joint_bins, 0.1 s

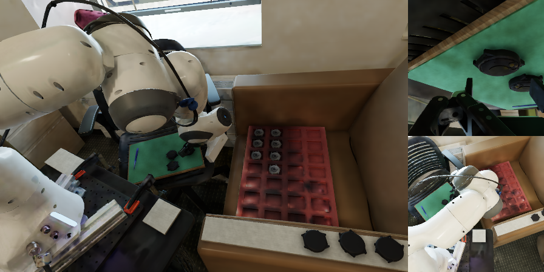R joints -47 84 31 -99 6 152 -135, 497 23 -225, -2 68 -73, -100 -4 -1, 70. Camera 21 -546 545, 52 48 -71, 52 -83 -19

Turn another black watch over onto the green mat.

130 116 125 119 129 132 133 229
